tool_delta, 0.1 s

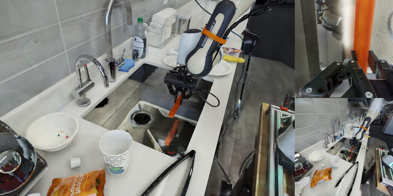R 187 591 749, 0 100 -2, -90 1 43, 26. Camera 695, 3 61 79, 100 -6 0

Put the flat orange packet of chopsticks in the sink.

R495507548500497501474
